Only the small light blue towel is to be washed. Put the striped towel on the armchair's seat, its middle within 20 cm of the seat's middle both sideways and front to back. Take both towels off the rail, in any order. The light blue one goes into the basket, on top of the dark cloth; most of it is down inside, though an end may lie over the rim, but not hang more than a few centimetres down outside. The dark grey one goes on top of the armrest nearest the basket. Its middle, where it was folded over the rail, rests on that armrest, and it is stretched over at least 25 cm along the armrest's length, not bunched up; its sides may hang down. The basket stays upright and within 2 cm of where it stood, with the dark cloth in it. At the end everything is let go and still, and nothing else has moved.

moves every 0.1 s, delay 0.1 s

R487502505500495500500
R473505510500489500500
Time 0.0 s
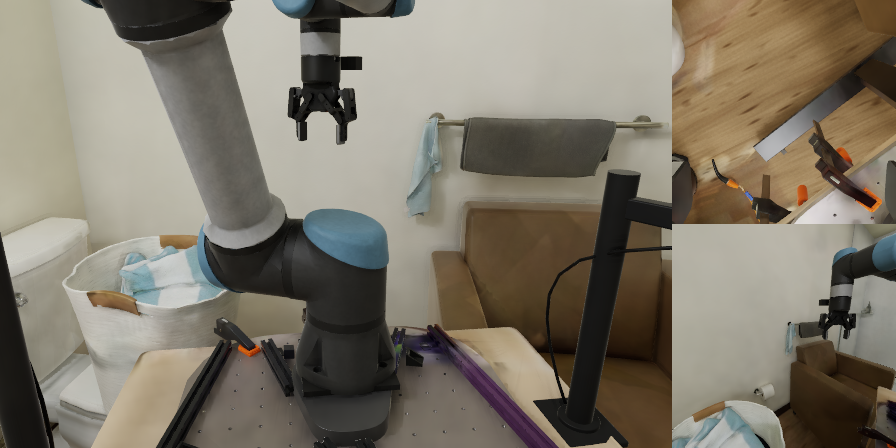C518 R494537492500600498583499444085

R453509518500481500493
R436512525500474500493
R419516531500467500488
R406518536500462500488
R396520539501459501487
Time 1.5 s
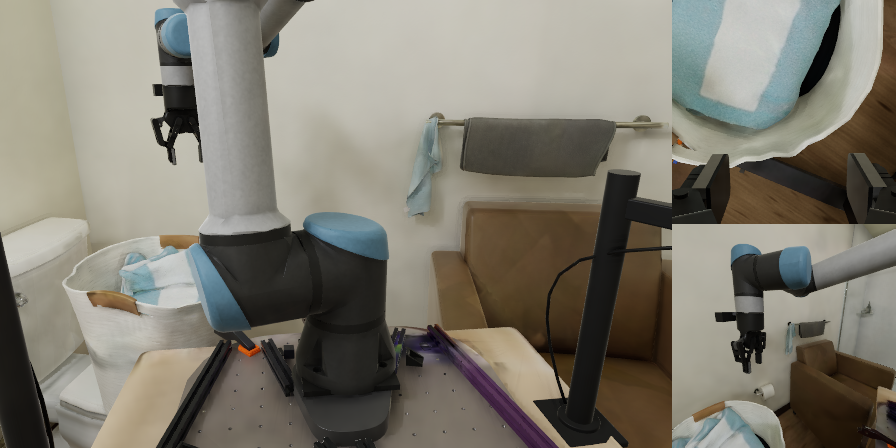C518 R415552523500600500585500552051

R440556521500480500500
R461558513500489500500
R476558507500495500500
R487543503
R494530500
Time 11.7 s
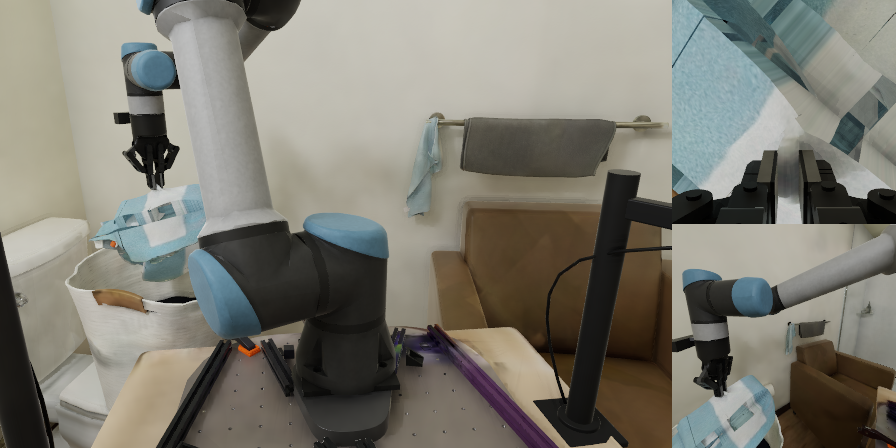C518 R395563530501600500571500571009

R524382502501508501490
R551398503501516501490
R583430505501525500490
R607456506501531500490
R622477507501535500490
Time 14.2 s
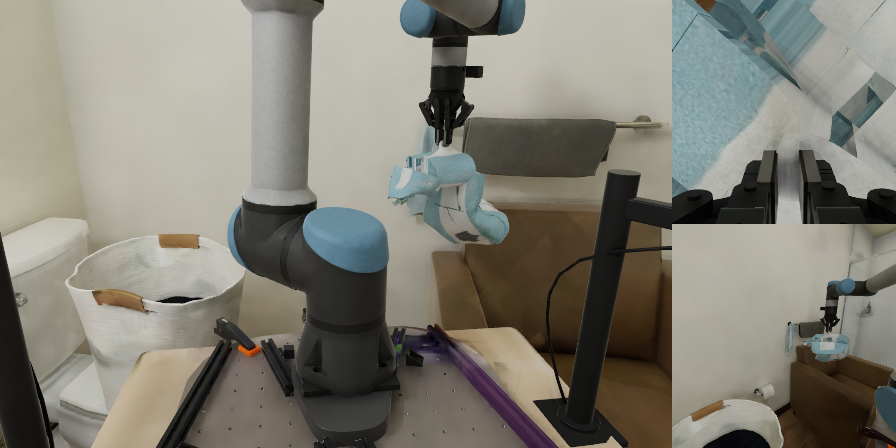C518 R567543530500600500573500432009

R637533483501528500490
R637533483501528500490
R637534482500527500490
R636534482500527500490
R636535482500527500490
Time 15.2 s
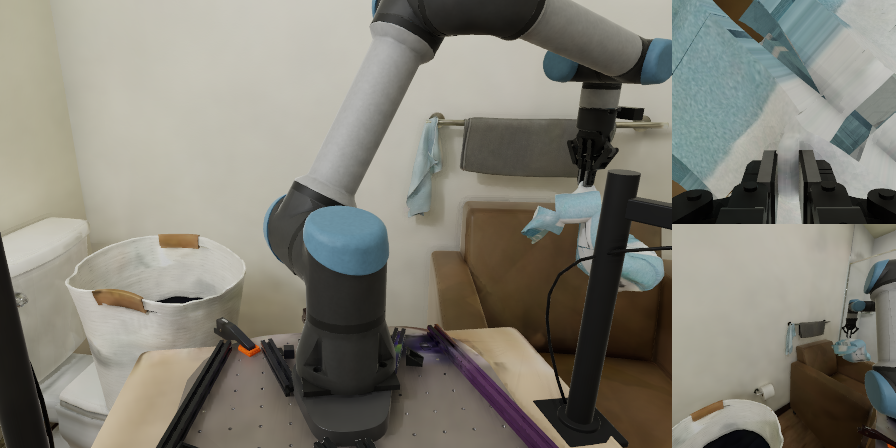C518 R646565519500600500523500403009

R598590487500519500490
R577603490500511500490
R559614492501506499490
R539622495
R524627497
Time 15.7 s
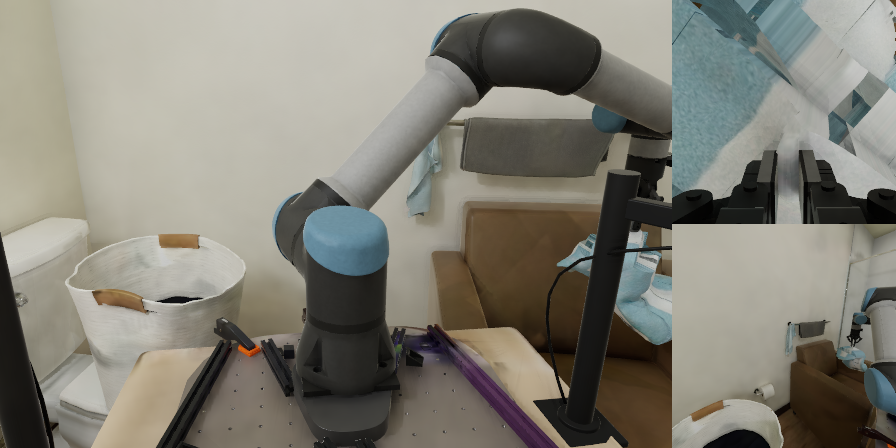C518 R673592515500600499504500400009

R513625499
R506622499
R499608499
R493596498
R484578498
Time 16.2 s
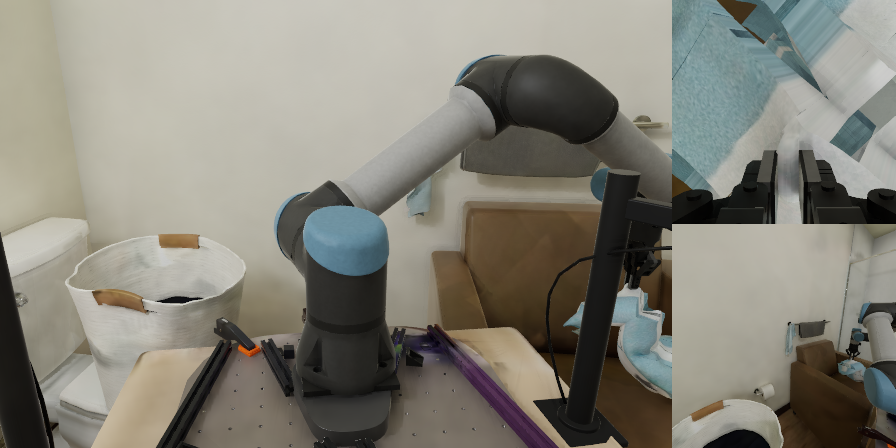C518 R677627515501600500503500400009

R477564497
R469552496
R464545496
R460540496
R458538496
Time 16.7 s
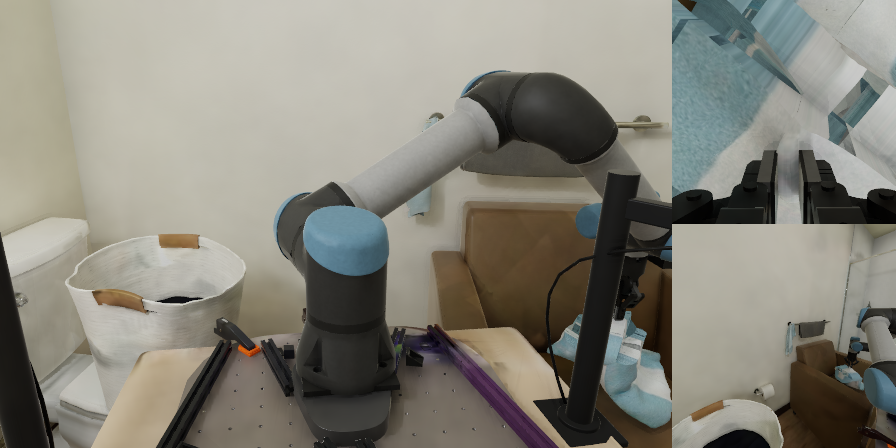C518 R671645514501600500503500400009

R460533496
R462529497
R472521498
R482513500
R490507501
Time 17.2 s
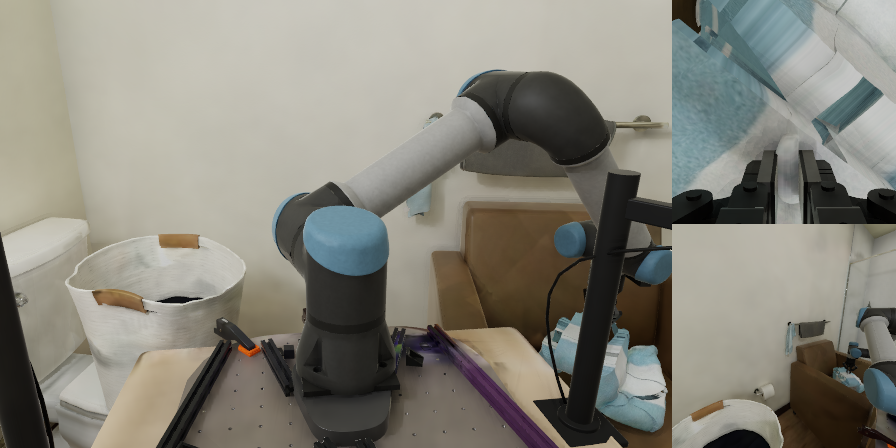C518 R660655512500600500503500400009

R495504501
R497502502
R498501502
R499501502
hold
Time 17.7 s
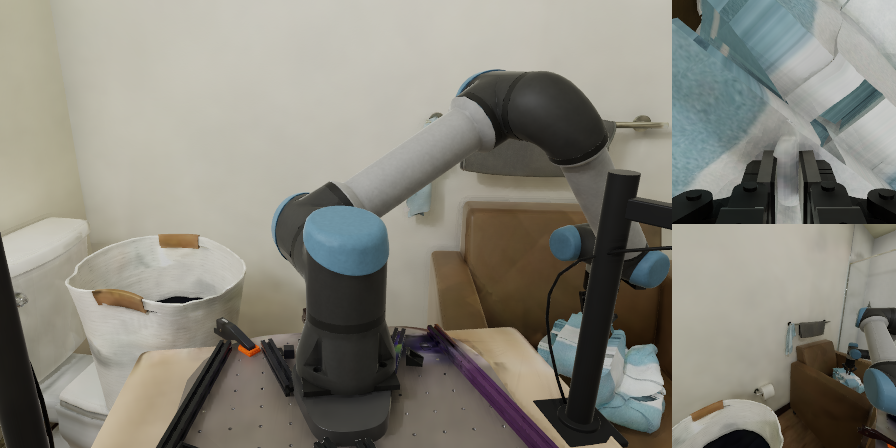C518 R658656512500600500503500400009

hold
hold
hold
R500500499499500501533
R500500499499500501533
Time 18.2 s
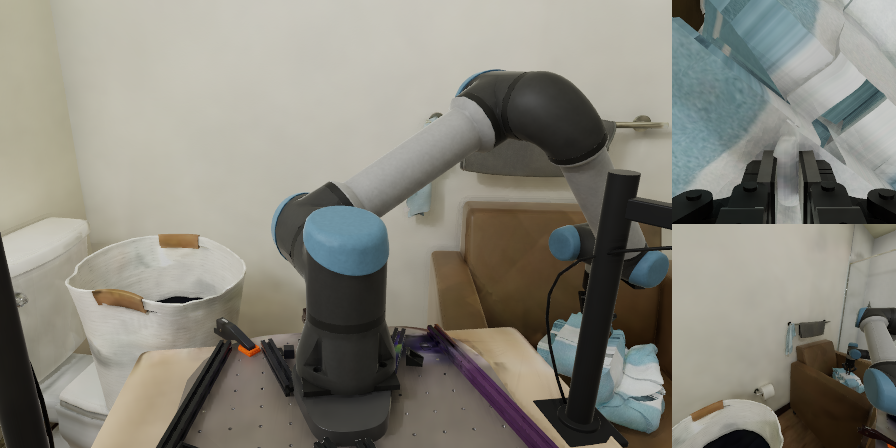C518 R658656513501600500503500400009

R500500499499500501533
R500500499500500500533
R500501499500500500526
R501501499500500500512
hold
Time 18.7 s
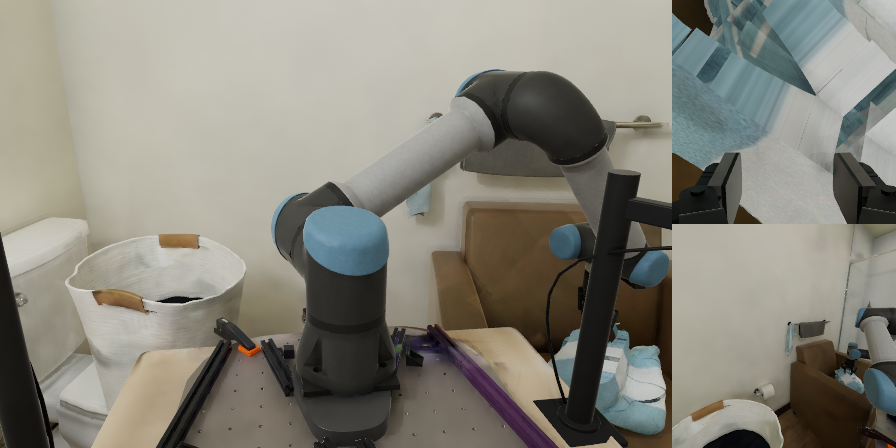C518 R657656513500600500503500400042

hold
hold
hold
hold
hold
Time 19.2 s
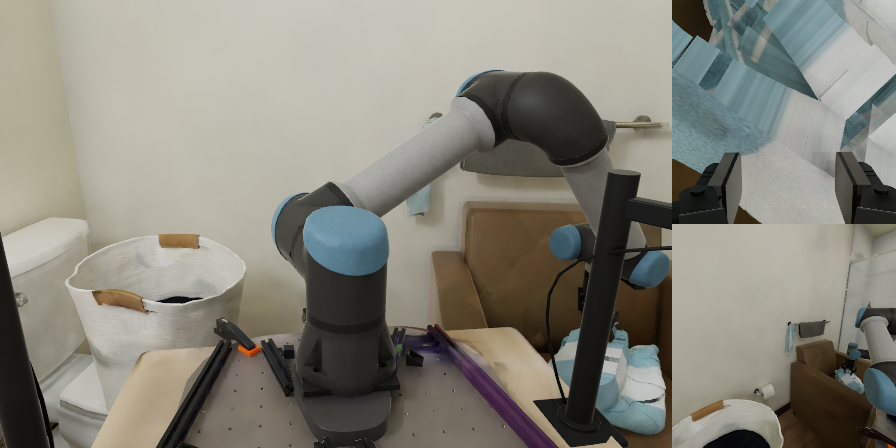C518 R657656513500600500503500400042

hold
R500484500
R500468501
R500443501
R500423501
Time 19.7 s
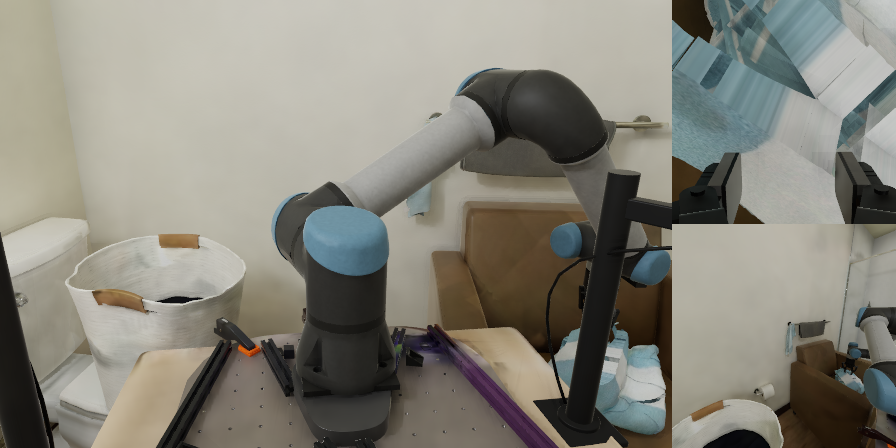C518 R658654512500600500503500400042

R499403506
R497390510
R495383521505501499500
R493379531510503499500
R492378542515505499500
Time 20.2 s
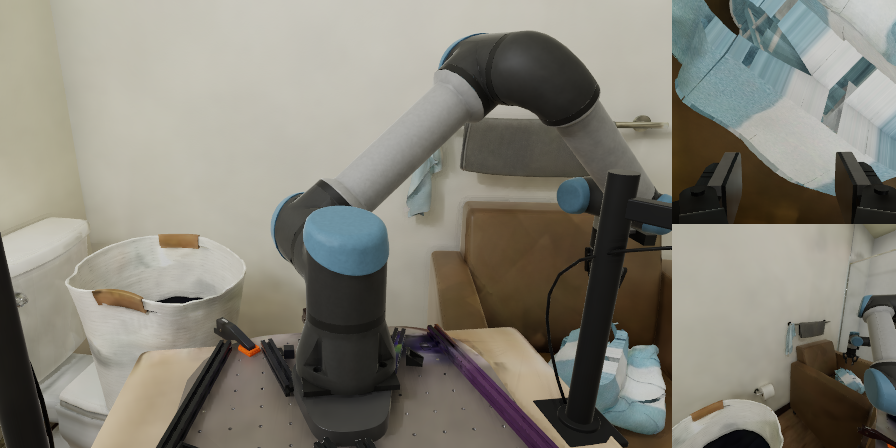C518 R658627514500600501502501400042

R491379551518506499500
R490380556519506499500
R489381560520506499500
R489381562520506499500
R489381563520506499500
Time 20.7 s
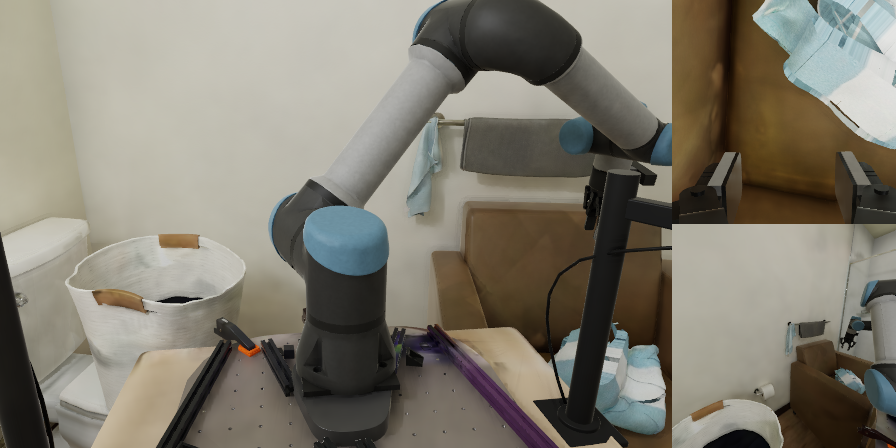C518 R656592529501598518497518402042

R489382565521507499500
R488383567521507498500
R488387573523507498500
R488391578524507498500
R488401588524505498506
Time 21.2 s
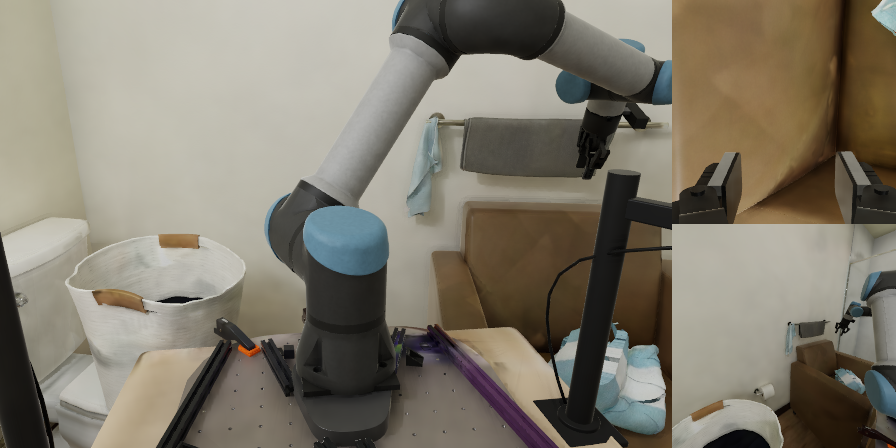C518 R654559548505592538490539408042

R488409596525503498506
R489426604524501497512
R490442608524500497512
R491458602522500497511
R492468594520500498509
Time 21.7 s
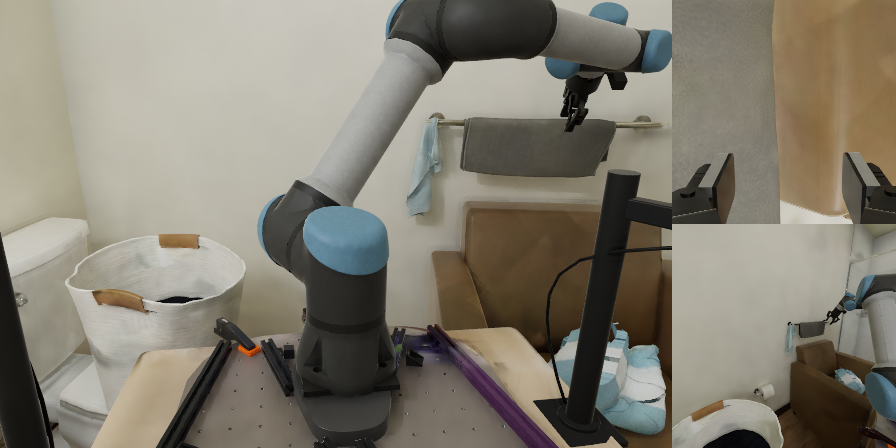C518 R652534577509580560488560421050

R493477577516500498507
R494483563513500499505
R495489543509500499500
R495493527506499499500
R496496515503499500500
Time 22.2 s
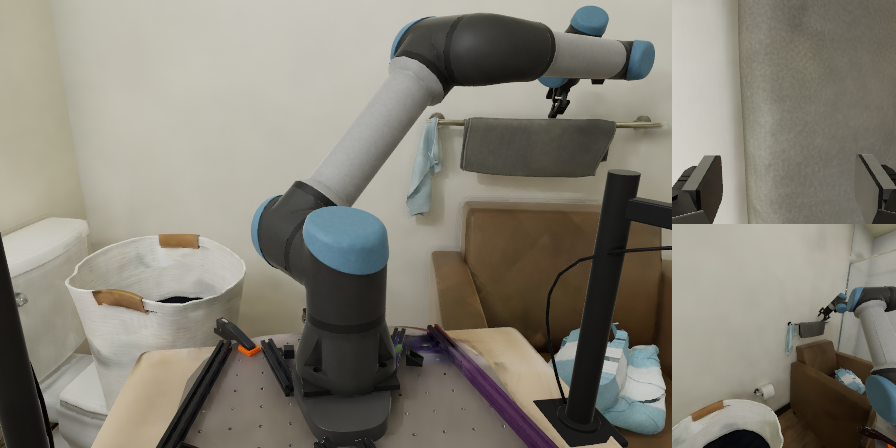C518 R651527598511569571490572432059

R496498508
R497499505
R497499504
R497500503
R498500502
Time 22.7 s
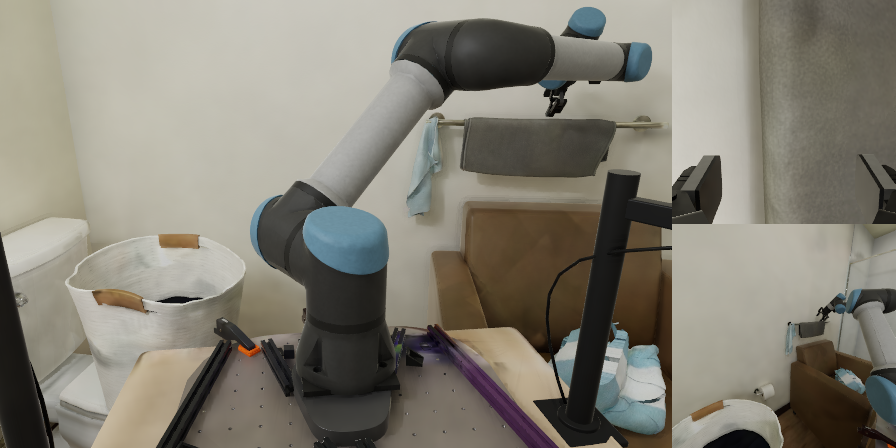C518 R651526601510568573490574433059

hold
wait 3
R502508508
R504516518500501499500
R505524527
R507529534
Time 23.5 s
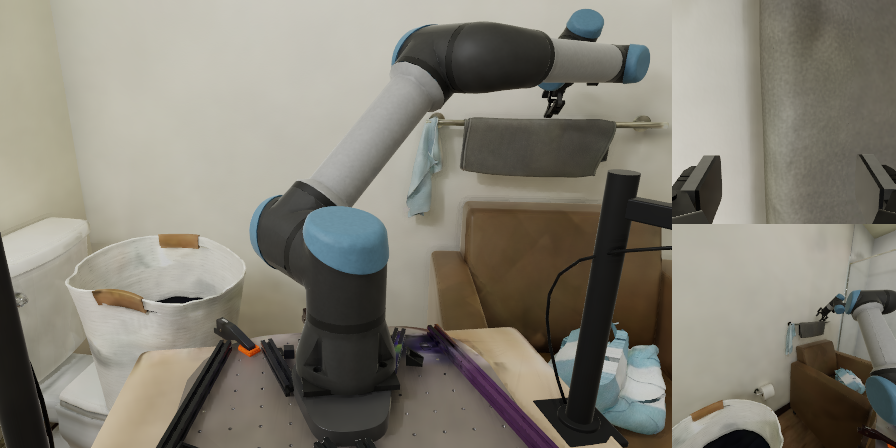C518 R650528603510568573490574433059

R506528533
R506526530
R505523526
R504521523
R504518520
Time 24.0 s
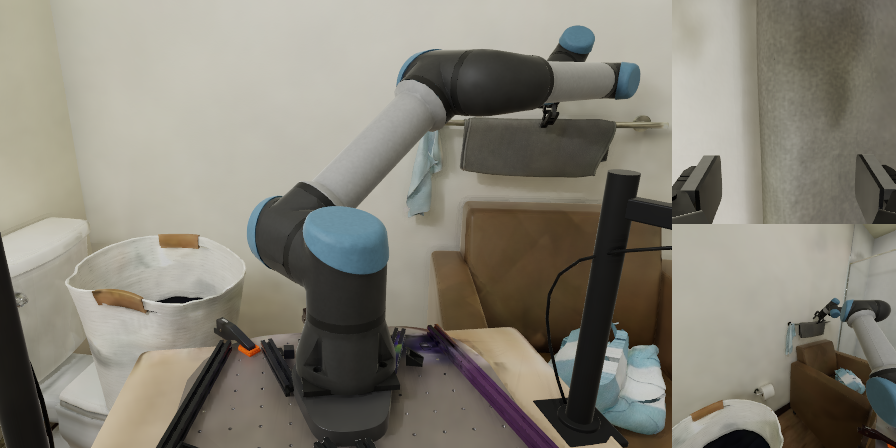C518 R652536612511568573490574433059

R503517518
R502512513
R502508508
R501505505
R501502502
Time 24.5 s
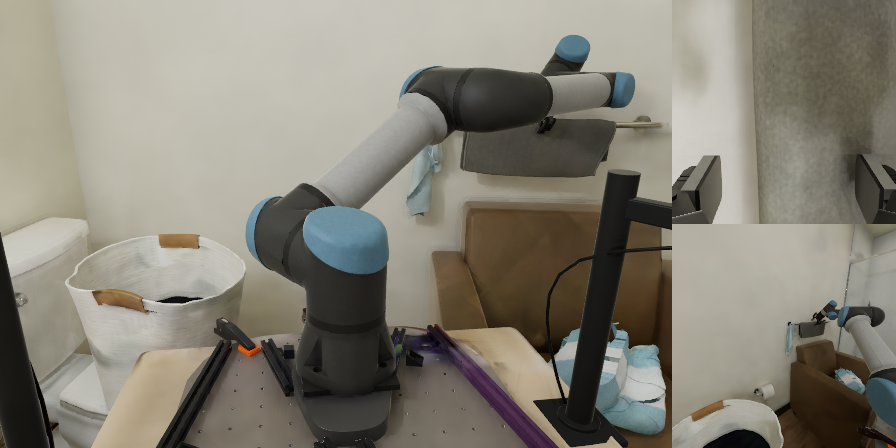C518 R653540617511568573490574433059

hold
hold
hold
hold
R500500500501501500460
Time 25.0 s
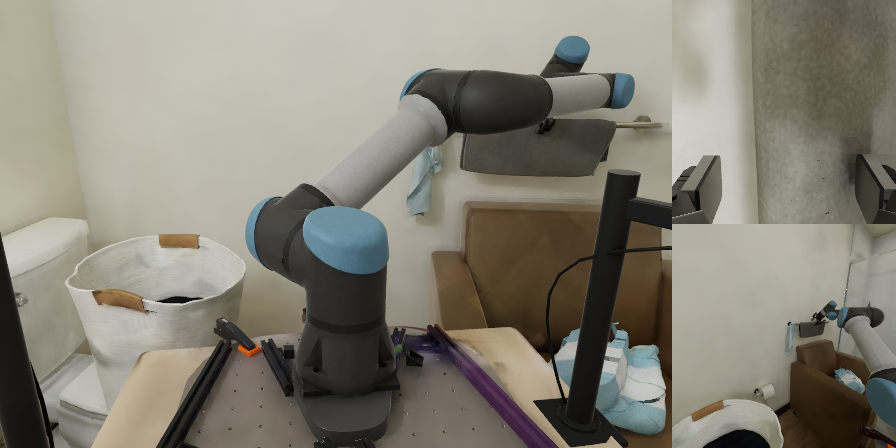C518 R653541618511568573490574433059

R500500500501501500460
R500500500501500500460
hold
R499498500500500500460
R500497500500500500464
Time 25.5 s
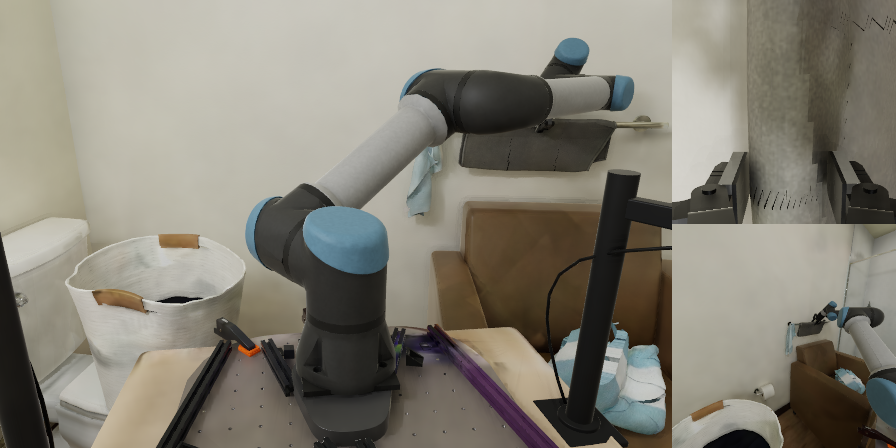C518 R653541618511567573490574434030

R500499499500500500476
R500500499500500500477
R500500499500500500477
R500500499500500500477
hold
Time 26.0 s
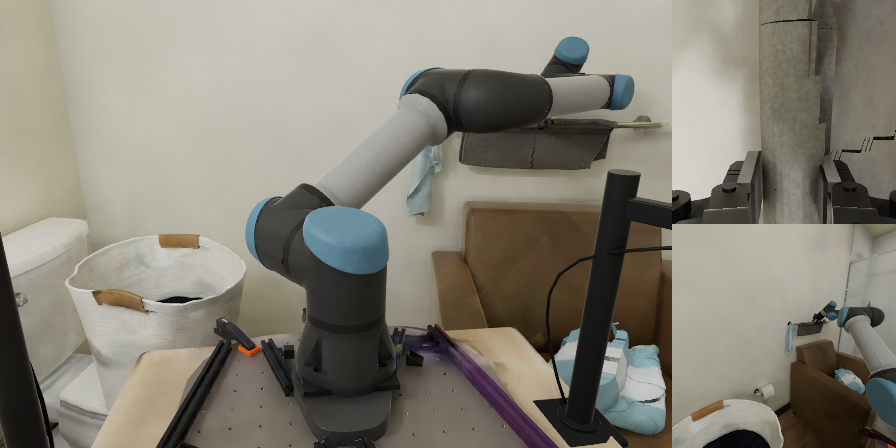C518 R653541618512567573490574434023

hold
hold
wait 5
R500493495
R499486490
R498478485
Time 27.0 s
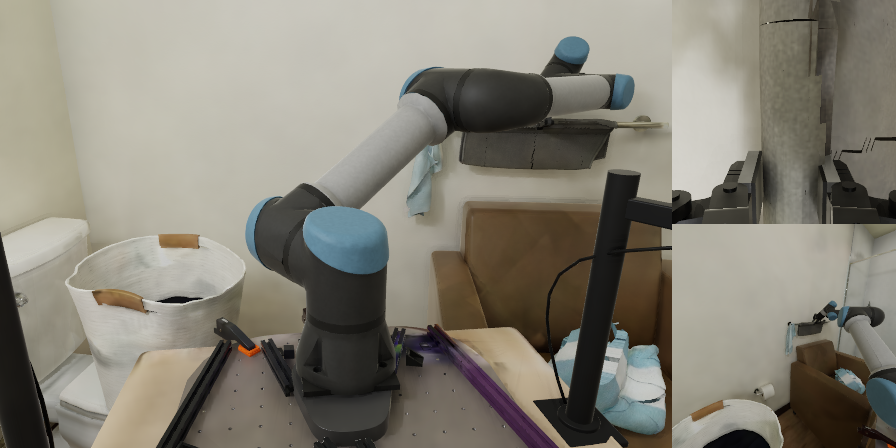C518 R653540617512567573490574434022

R497471481
R495464476498500500490
R494458472497500500490
R492446465495500500490
R490436460493499500490
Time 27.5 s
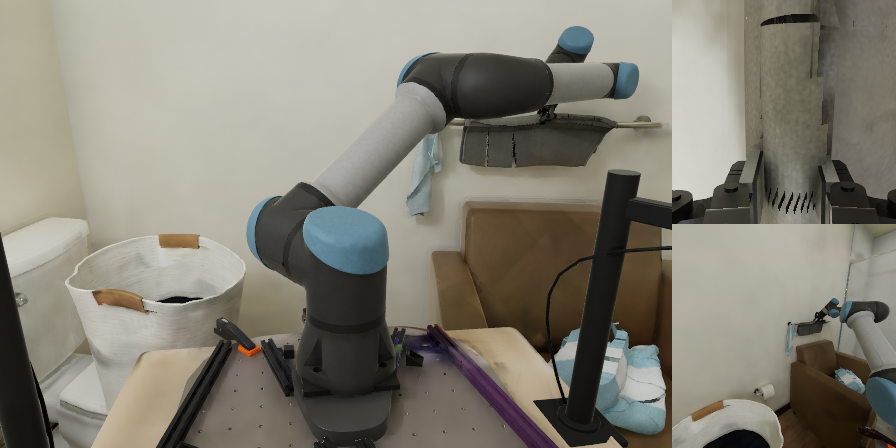C518 R652535612511569572489572432021

R488436453491499500490
R486438447490499500490
R481447438486497500490
R476455430482495499485
R470470419477491498489
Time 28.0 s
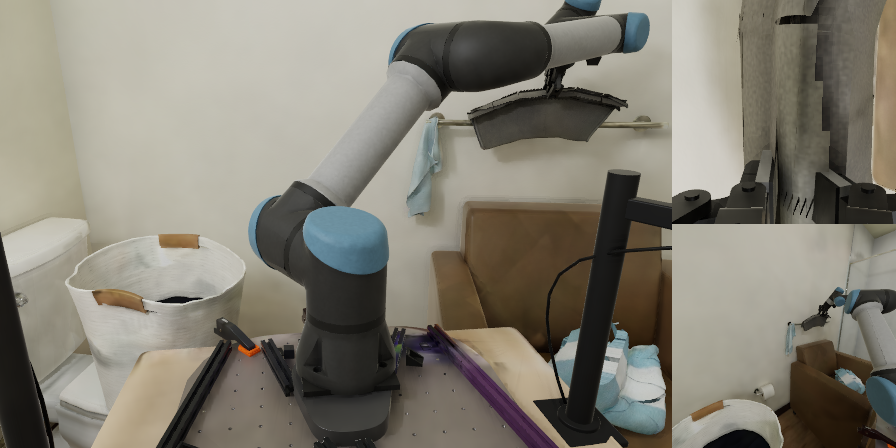C518 R647517598509576565490565425010

R464481410474488497489
R459496405471485496489
R456507402469484496490
R455521407470479495490
R455531414472475494490
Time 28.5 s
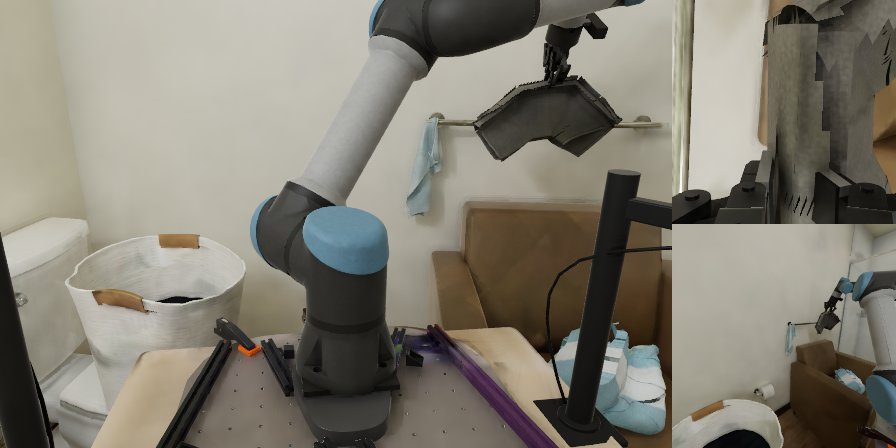C518 R636513572505590543501543410010

R457542425477467493490
R458550435482459493490
R460561446485453493490
R461569453488449494490
R462576459489447494490
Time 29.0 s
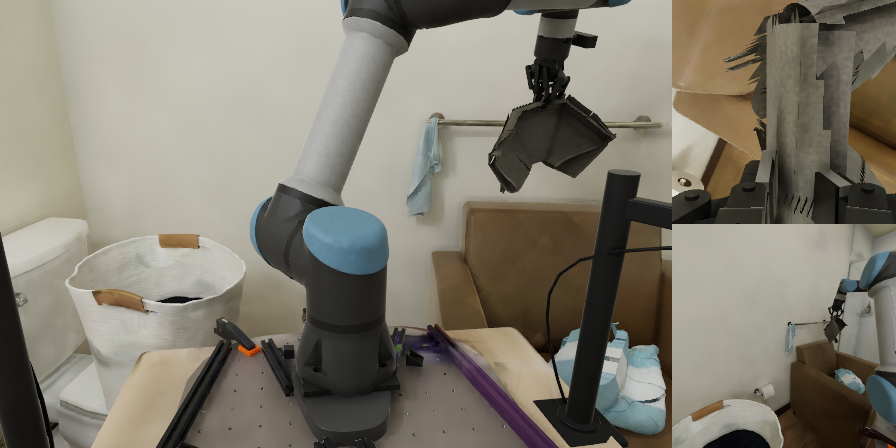C518 R623526551501598521537520409010

R462580463490446494490
R462583466490446494490
R462584467490446494490
R464585470490446494490
R466585473490446494490
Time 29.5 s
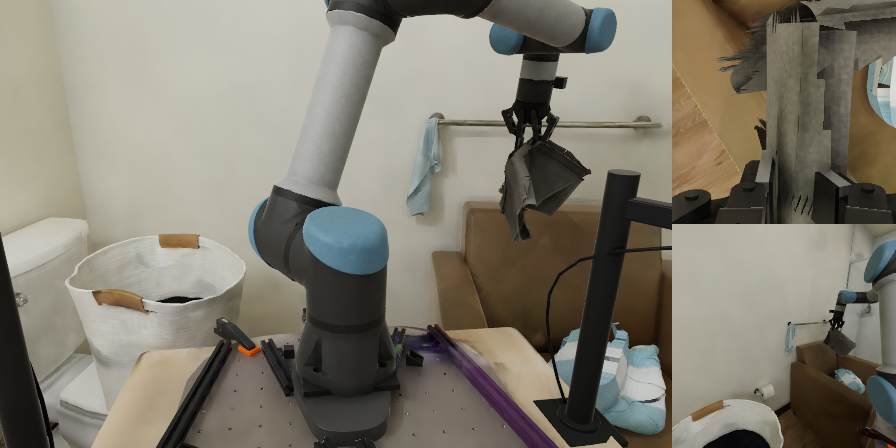C518 R612550539498600510580508441010

R469588477490455492490
R472591480491464490490
R476597484493476487490
R479603488494486485490
R481606493496492483490
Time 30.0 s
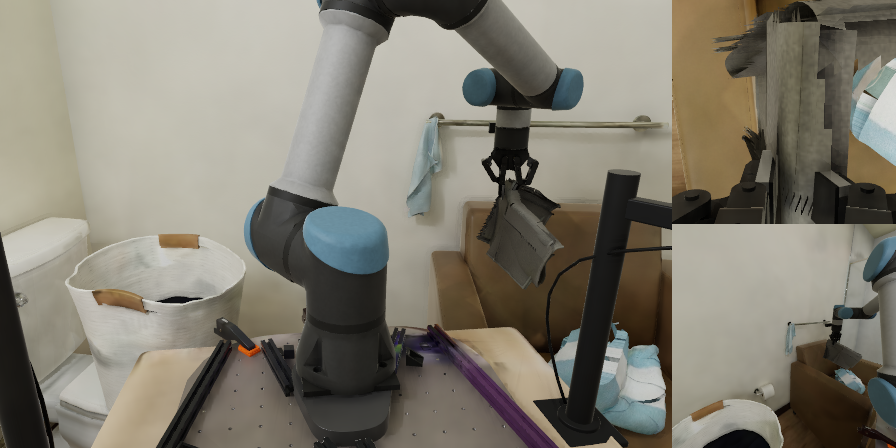C518 R603577532505600500598496480010

R483607496496496482490
R481599499497498481490
R479590500497500480490
R475577501496502474490
R472567502495503469490
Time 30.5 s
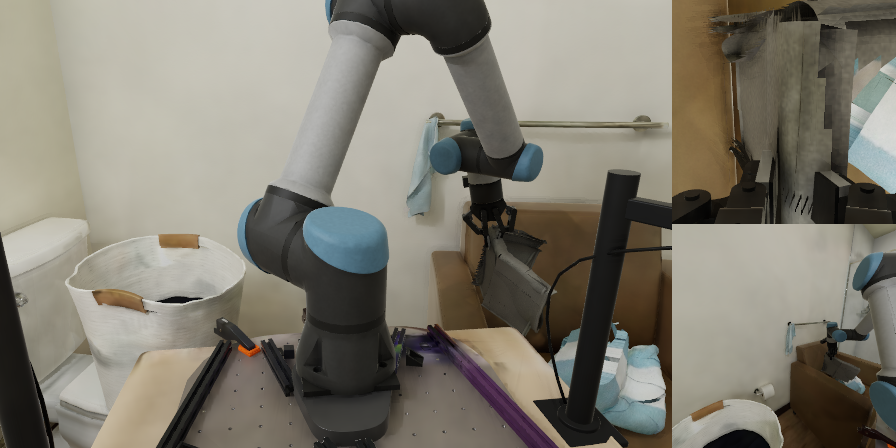C518 R597607531523597496596476486010

R468559503494504465490
R464553504493505462490
R462547504493505462490
R462542504494505463490
R463536503494505467490
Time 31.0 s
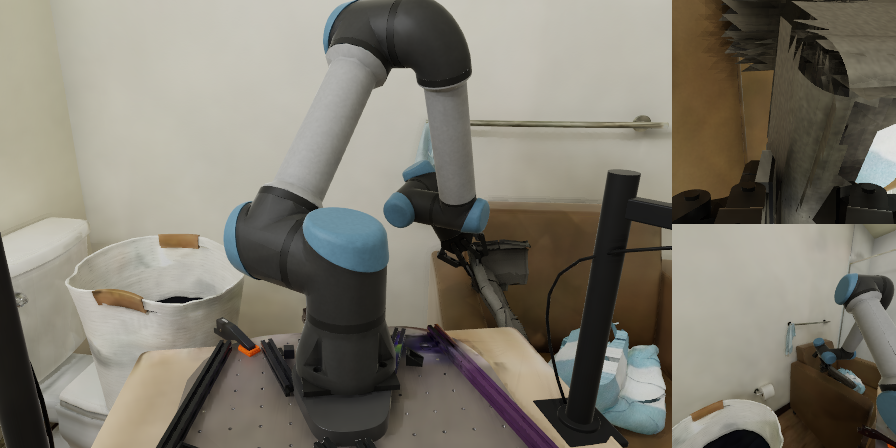C518 R588625533555582489581443485011

R464533502494505471490
R466528503495505473490
R467525504495505475490
R470520505495504478490
R472516505496503481490
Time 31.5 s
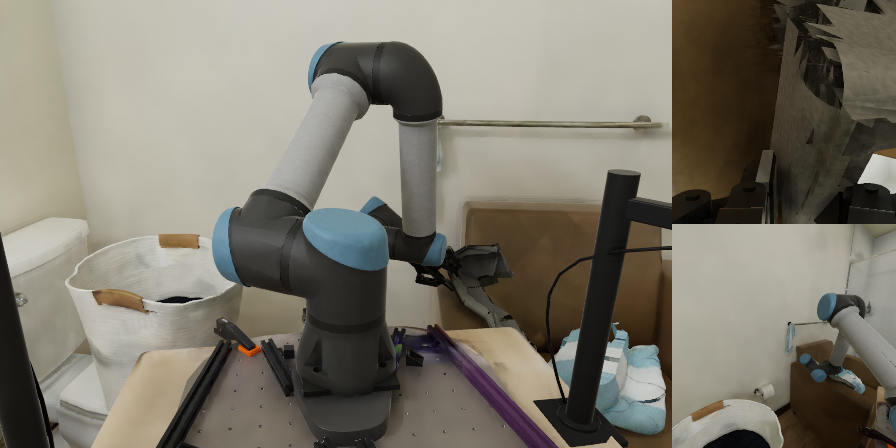C518 R578634533577561480559421485010

R475512505496503484490
R477510504497502487490
R483507503498502491490
R488505503498501494490
R493504502499500497490
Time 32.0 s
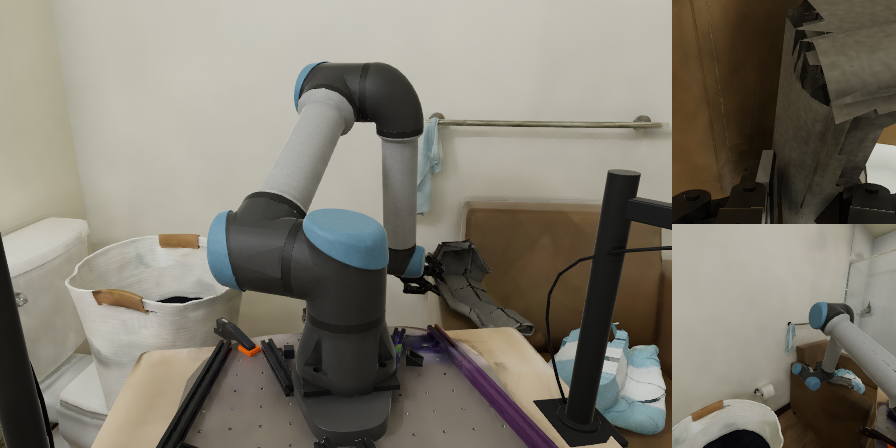C518 R571637534585547476545412487010

R496503502
R498503501
R499502501
R500502501
hold
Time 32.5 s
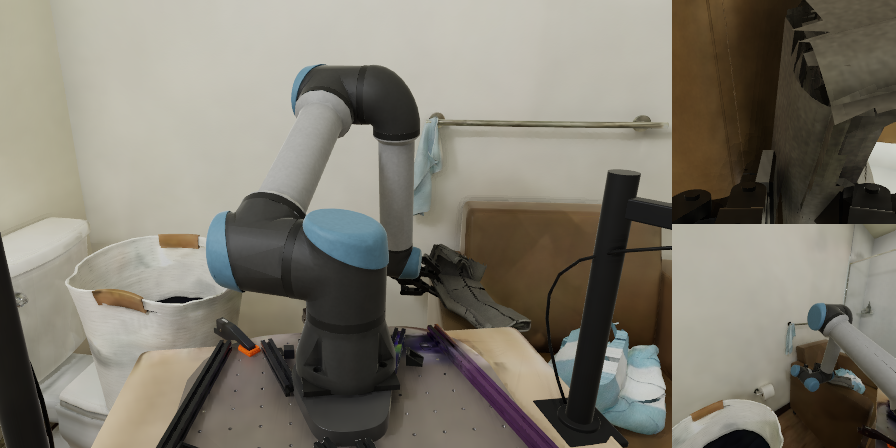C518 R569638534586545475544411488010

hold
hold
hold
hold
hold
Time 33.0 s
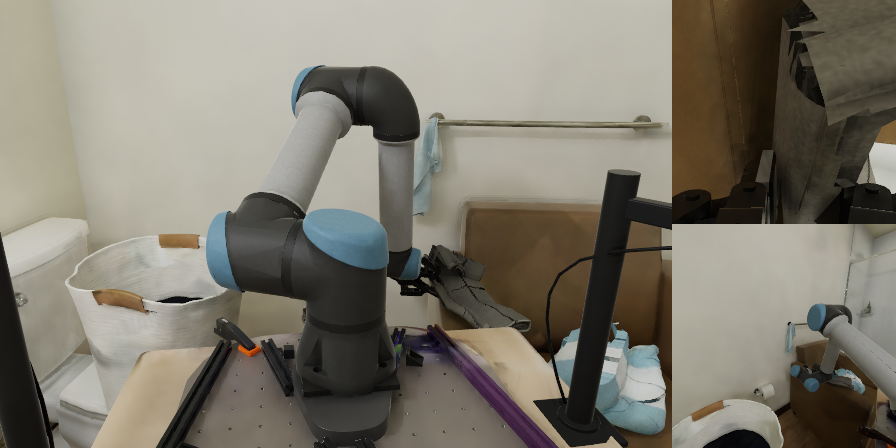C518 R569638535586545476543411488010

hold
R497500504500505500490
R495500509500509500490
R492500514500513500490
R491499517501515500490
R490498518501516499490
R489497519501516499490
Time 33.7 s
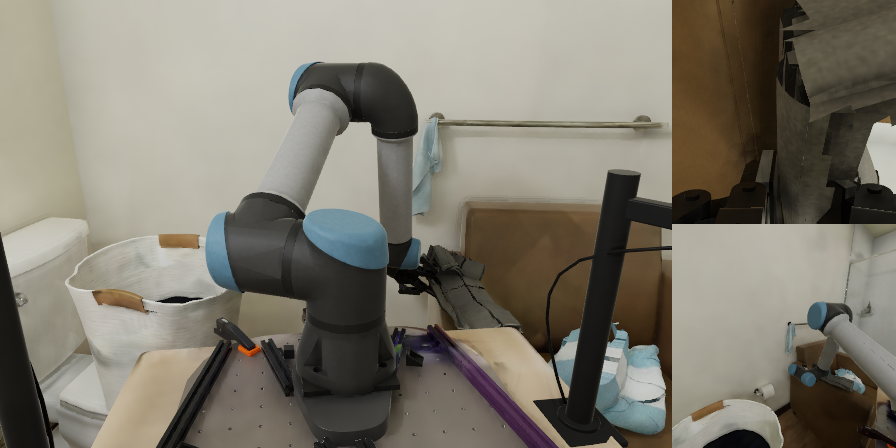C518 R568639537583545468542411484010

R491497514501513499490
R494496510500509500490
R496496506500505500490
R498496504
R498497502
